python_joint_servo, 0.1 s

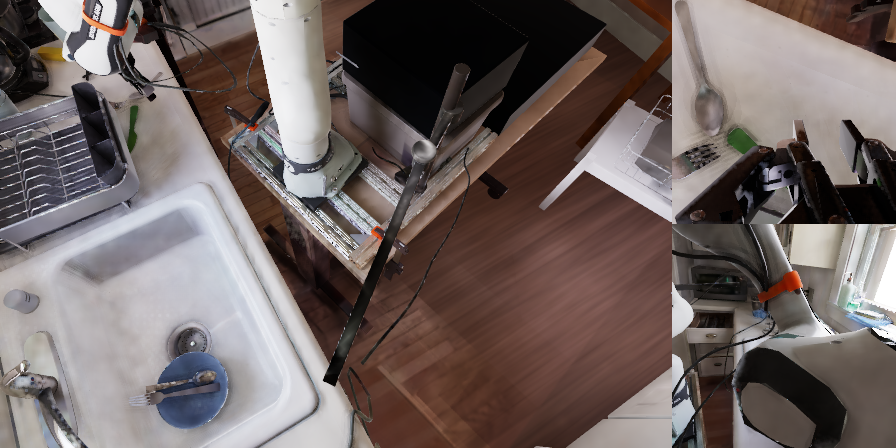R joints -34 1 -30 -142 -12 138 -61, 177 -425 96, -16 -1 -99, -12 99 0, 30. Camera 358 475 918, -30 -31 -90, -72 70 0
arm.servo_j([-0.593, 0.016, -0.526, -2.470, -0.205, 2.415, -1.061])
arm.gripper.move(0.030)

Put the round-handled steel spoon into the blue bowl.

arm.servo_j([-0.680, 0.250, -0.523, -2.266, -0.087, 2.455, -1.380])
